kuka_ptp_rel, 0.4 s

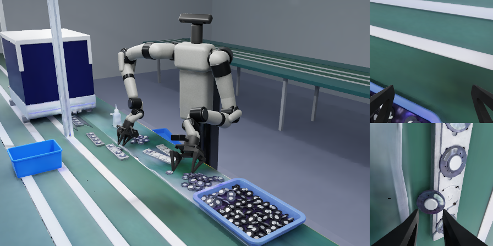R joints -7 85 -64 -125 8 43 15, 276 -329 36, 40 -18 -90, 83 -35 44, 28. L joints 3 17 3 -120 3 66 -3, 590 282 185, 73 13 -67, -2 -98 -20, 89. Torso joints 680. Base. Camera 1628 959 825, -79 -51 -34, -54 84 0

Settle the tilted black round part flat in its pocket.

R: PTP_REL {A1 0.74, A2 -1.53, A3 0.57, A4 1.94, A5 -0.64, A6 0.00, A7 -0.32}
R: GRIP(27.5)
